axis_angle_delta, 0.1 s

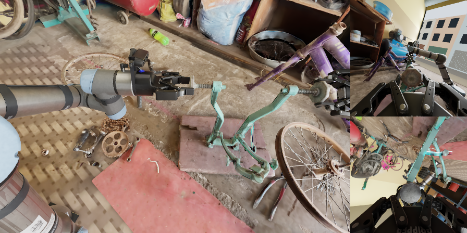R 591 -277 406, -26 96 1, -86 -23 -45, 65. L 499 74 406, 27 -96 -1, -92 -26 30, 69. Camera 152 4 751, 54 19 -82, 33 -94 -1

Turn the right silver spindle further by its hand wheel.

right position: 0.1 0.0 -0.1; rotation: -0.26 0.96 0.00 28.6; gripper: 2.5
left position: 0.0 0.0 0.0; rotation: -0.26 0.96 0.00 32.0
